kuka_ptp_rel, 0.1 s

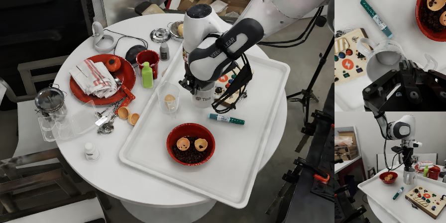R joints 8 37 -11 -113 11 148 16, 599 -28 141, -4 1 -100, 44 90 0, 5. Camera 321 713 1148, 26 -51 -82, -89 -45 -1

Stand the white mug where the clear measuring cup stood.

PTP_REL {A1 -0.13, A2 0.99, A3 0.12, A4 0.55, A5 0.24, A6 0.39, A7 0.29}
GRIP(0.0)
